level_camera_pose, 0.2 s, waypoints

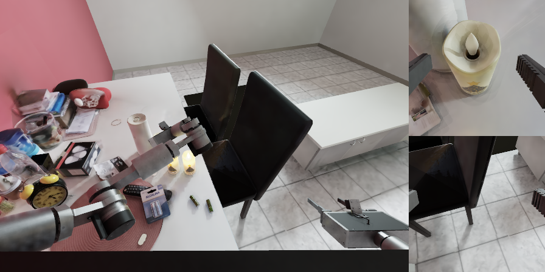R 384 551 252, -3 62 78, 100 2 2, 92. L -193 555 549, -49 70 52, 73 0 68, 68. Base. Camera 674, -1 71 71, 100 1 0
R596638313497562578600502502092 L452639387451570552573500568068 B500500500

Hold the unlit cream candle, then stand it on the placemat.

L449642390451570552573500568068
